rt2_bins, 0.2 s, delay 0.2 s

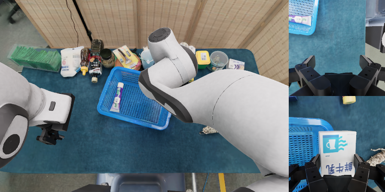R 551 -138 157, -8 -31 -95, -16 -93 31, 60. L 329 250 314, 0 1 -100, -100 0 0, 85. Camera 231 -21 843, 37 3 -93, 7 -100 0

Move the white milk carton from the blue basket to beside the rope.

0 129 112 126 128 128 128 120 128 128 128 128 128 128 0
